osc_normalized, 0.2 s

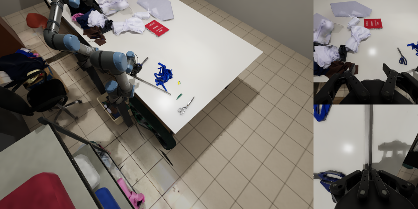R 312 -218 28, 2 -5 -100, -95 -32 0, 3. L 374 365 436, 48 0 -88, 1 -100 0, 88. Camera -187 -1091 1300, 31 32 -89, 74 -67 2

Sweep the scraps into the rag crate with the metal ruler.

[0.074, 0.025, -0.003, 0.009, 0.012, 0.100, 1.00, 0.000, 0.000, 0.000, 0.000, 0.000, 0.000, -1.00]
